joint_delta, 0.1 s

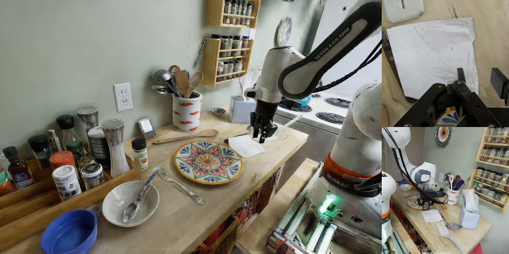R joints 9 -29 -22 -175 -21 149 -57, 288 -39 80, 1 -3 -100, -89 45 -2, 40. Camera 24 631 462, 62 -63 -47, -70 -72 5

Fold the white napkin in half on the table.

R584519384497413523511499
